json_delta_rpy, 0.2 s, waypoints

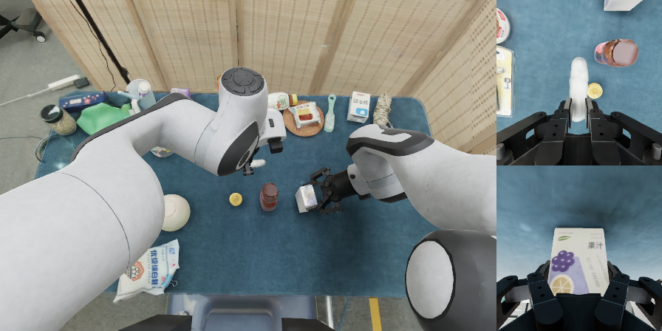R 451 -221 57, -14 70 -70, -98 -20 0, 59. L 503 -21 199, 0 0 -100, -98 -19 0, 15. Camera 216 -37 864, 39 1 -92, 3 -100 0

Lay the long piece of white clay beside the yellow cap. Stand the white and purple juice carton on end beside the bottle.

{"right": {"position": {"x": 0.0, "y": 0.1, "z": 0.0}, "rotation": {"roll": -0.1, "pitch": 0.5, "yaw": -0.8}, "grip": 1.00}, "left": {"position": {"x": 0.8, "y": 0.4, "z": 0.0}, "rotation": {"roll": -0.2, "pitch": 0.1, "yaw": 0.6}, "grip": 0.00}}
